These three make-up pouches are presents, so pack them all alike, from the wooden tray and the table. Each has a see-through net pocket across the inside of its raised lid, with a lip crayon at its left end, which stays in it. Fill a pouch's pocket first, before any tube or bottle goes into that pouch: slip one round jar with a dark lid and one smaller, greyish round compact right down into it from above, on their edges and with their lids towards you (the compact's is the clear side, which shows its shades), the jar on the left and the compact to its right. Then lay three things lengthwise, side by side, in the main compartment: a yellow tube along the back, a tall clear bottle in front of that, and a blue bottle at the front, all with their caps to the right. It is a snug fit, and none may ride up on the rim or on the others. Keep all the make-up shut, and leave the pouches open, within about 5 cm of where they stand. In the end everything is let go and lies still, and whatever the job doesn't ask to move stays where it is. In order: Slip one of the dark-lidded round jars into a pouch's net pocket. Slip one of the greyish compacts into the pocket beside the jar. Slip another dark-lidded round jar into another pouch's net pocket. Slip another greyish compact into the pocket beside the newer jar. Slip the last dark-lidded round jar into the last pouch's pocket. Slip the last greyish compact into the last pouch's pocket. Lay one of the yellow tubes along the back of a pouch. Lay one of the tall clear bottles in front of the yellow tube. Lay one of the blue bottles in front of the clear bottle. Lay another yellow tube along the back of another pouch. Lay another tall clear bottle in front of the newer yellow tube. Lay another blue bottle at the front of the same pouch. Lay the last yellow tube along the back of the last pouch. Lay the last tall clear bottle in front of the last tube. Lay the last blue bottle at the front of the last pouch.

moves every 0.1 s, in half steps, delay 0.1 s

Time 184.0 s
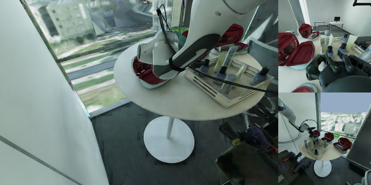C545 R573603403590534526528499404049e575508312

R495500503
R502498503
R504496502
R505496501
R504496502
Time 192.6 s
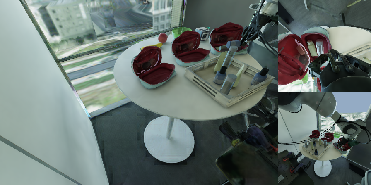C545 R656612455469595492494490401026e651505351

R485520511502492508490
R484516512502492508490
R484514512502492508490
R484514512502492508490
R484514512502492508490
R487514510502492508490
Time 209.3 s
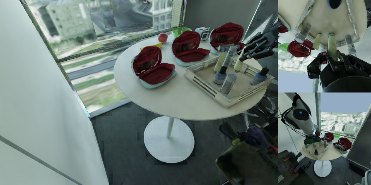C545 R604584387448581527475516404038e637458282

R456394583513498455490
R455414586514500457490
R464440574510502466490
R462462582510502469490
R461478592508502470490
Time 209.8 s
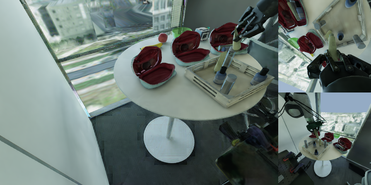C545 R598570399471590533485530406038e633459277

R458486596506502471490
R450492605509502472490
R445494613509502472490
R447494607509502476490
R446504606509502476490
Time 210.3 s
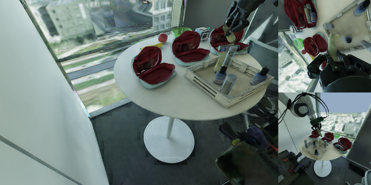C545 R593570412493592538496538407038e632460288

R457504585507502484490
R458514587507504480490
R466512577506504483490
R465528578509504476490
R463546579512504472490
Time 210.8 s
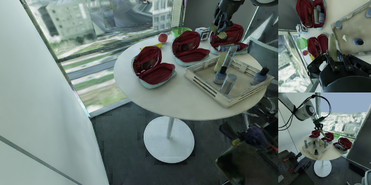C545 R588573423506591542505542409038e636463305

R467552575512504472490
R465564576513504471490
R467568579514504469490
R472564579515504470490
R469566583517504469490
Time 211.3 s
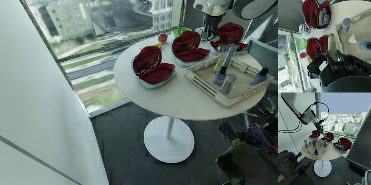C545 R583586430523586546516544412038e635471321

R468566588518504467490
R471562589519504468490
R469566590519504468490
R472568590519504468490
R474564587520502470490
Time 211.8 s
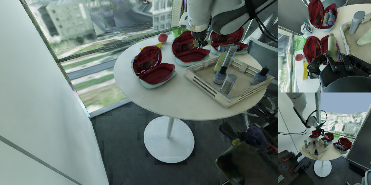C545 R580598439538577551527543414038e627483335

R476560579520502475490
R480552569518504480490
R487542561518504483490
R488530555518504487490
R490516547517504490490
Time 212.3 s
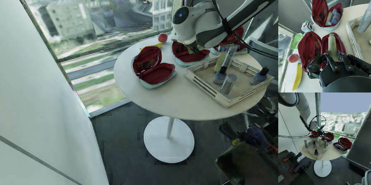C545 R578610446547570554534542416038e619495343

R492510537517504493490
R494506529516504495490
R493506525516504495490
R496506521516504495490
R495506519516504495490
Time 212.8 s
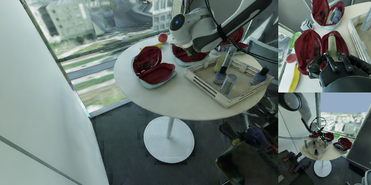C545 R577614448548569554535541416038e617499345

R495504519516504495490
R493500520517504497490
R494494522515504498490
R495490524515504498490
R495488524515504498490
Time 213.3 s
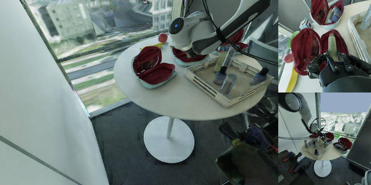C545 R577616447549569554535542416038e616500345

R495488524515504498490
R495490524515504498490
R495492519512502497490
R496496514508502498490
R498500508
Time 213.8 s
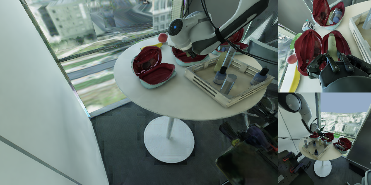C545 R577615449550565557534546418038e615501345

R500500504
hold
hold
hold
hold
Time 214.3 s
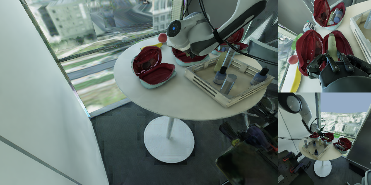C545 R577615450550564558534547418038e614503345

hold
R497506502
R495514507
R492526514
R490534519
R489536520
R488532523
R486524524
R486518524
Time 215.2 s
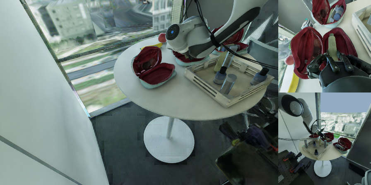C545 R576620453551564557533547418038e613507347

R487512521
R489514518
R493516516
R494516513
R494512510
